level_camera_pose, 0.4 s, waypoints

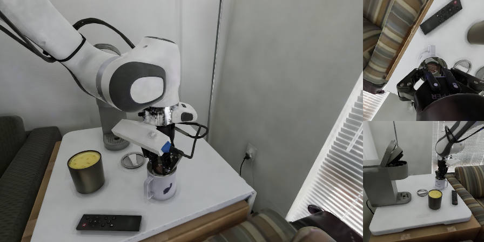R -44 356 380, -1 100 -2, -84 0 54, 36. Camera 442, 2 45 89, 100 -5 0
R489589345499600498416500554036

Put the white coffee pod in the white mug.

R490590347500600500416500555000
